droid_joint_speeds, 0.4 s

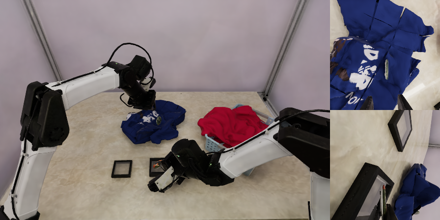R joints 63 113 52 23 11 -83, 242 24 41, 52 63 -58, 37 45 81, 7. L joints -34 128 120 -52 5 -18, 445 73 144, 35 -35 -87, -36 -91 22, 27. Camera -174 15 648, 77 0 -64, 0 -100 0

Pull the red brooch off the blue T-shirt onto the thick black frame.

[0.00, 0.00, 0.00, 0.00, 0.00, 0.00, 1.00, 0.00, 0.00, 0.00, -0.01, 0.00, 0.00, 0.72]
